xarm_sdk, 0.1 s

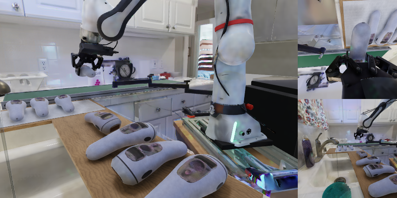R 562 -307 166, 25 -37 -90, 90 42 8, 61. Camera 400 591 237, -16 -96 -22, -99 17 0
arm.set_servo_cartesian([561.6, -307.3, 165.9, 175.1, 25.8, 113.0])
arm.set_gripper_position(592)

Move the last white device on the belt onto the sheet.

arm.set_servo_cartesian([549.5, -251.9, 167.7, 172.9, 27.5, 113.1])
arm.set_gripper_position(496)
